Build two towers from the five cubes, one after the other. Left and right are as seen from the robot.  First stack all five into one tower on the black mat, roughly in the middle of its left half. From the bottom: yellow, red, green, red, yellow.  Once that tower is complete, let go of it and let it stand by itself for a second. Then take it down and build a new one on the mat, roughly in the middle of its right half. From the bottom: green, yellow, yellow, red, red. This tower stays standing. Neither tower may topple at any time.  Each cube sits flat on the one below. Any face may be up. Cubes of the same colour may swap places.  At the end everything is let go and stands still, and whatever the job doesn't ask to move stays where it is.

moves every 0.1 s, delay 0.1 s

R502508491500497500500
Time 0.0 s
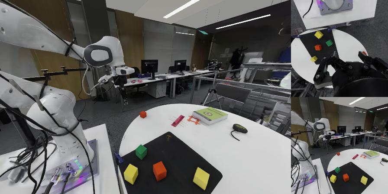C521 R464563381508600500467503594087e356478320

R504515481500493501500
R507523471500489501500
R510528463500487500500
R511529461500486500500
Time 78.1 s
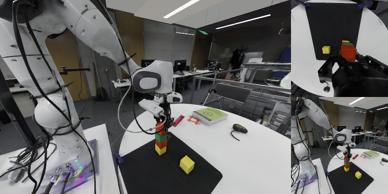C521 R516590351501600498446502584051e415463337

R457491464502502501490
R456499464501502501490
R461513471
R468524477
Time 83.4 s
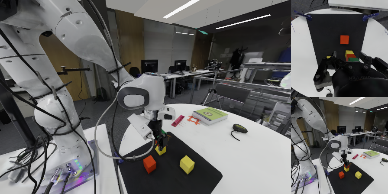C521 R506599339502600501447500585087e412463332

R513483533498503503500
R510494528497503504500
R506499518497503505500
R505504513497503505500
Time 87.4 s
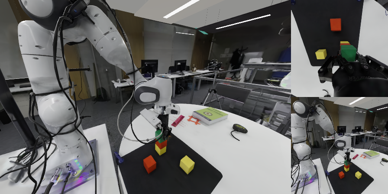C521 R517607357499600499451500587051e427467351

R502478493501499500460
R507474480
R509472466
R508475460
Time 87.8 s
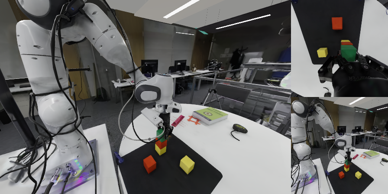C521 R519604355501600500451501587051e427466349

R509484455500498501490
R510492454500497502490
R510498453500497502490
R512505453500498503490
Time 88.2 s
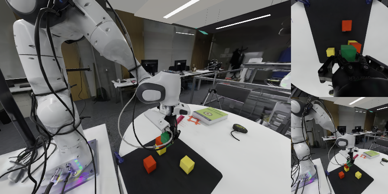C521 R523600342502600500450501587051e427466346

R514511454499498503490
R516515455499498503490
R516522457499498503490
R516528460499498503490
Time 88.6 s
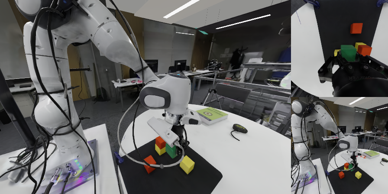C521 R527602329502600501450500586051e432468348

R515532462499498503490
R514538469499498502490
R513540475
R512538480
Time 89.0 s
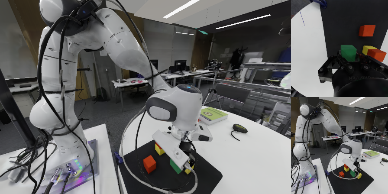C521 R530611319500600501449499586051e443474351

R511534483
R509522488
R508517491
R507514494
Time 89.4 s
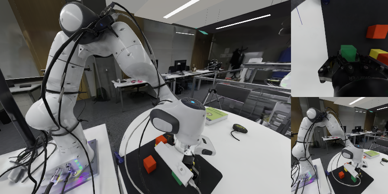C521 R532621315499600500448500586051e451480353

R506513496
R505512495
R504511495
R504510495
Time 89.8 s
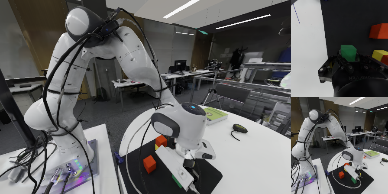C521 R532625314499600500448499585051e454482353

R504510495
R505510496
R505507496
R504504496
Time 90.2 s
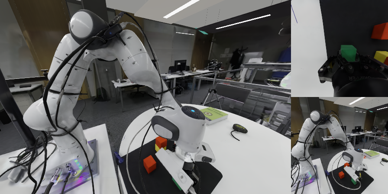C521 R532628314499600500448499585051e456484353

R504502496
R504500497
R504499497
R504499497
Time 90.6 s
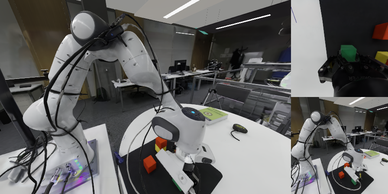C521 R533629314499600500448500585051e457485353

R503499497
R502500498
hold
hold
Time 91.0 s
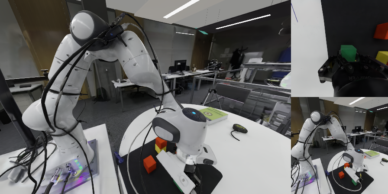C521 R533629313500600500448500585051e457485352

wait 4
R500504500
R502508499
R502511499
R501512498
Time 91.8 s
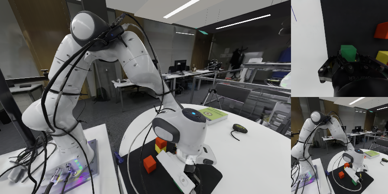C521 R534630313500600501448500585051e457485352

R501510498499500501518
R501507498499500501518
R502503499500500500537
R502501499500500500531
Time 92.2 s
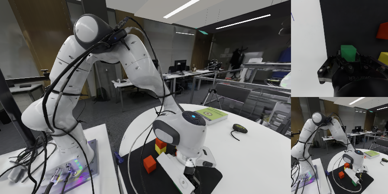C521 R534632313500600500448500585060e459487352

R501488500500500500522
R501476501500500500512
R505456508
R507439516
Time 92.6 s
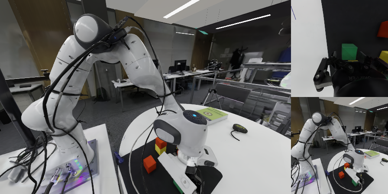C521 R536630313501600500448501585087e458486352

R511447530501499502500
R512462537501499503500
R510480535500499504500
R507491527499500505500
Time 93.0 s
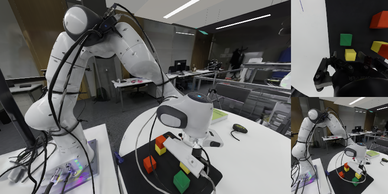C521 R543616321504600501445501584087e452481353

R502497516498501505500
R501503510498501505500
R500508507498501505500
R500510506498501505500
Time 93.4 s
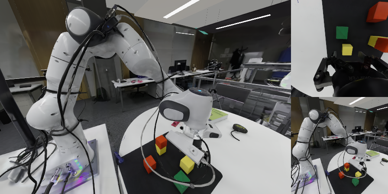C521 R546615327504600502444500583087e452481355

R500511506498501504500
R501510506498502504500
R501508506499502504500
R502507506499502503500
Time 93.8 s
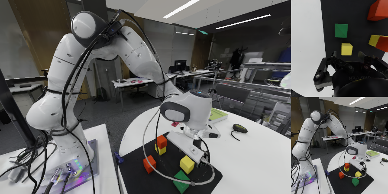C521 R547618329502600501444501583087e454483357

R502507506499502503500
R500506504499502503500
R499504502499502503500
R498503501500502503500
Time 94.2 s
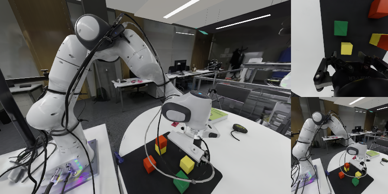C521 R548620331502600500443501582087e455485358

R498501501500503502500
R498501501500503502500
R497501501500503502500
R497501501500502502500
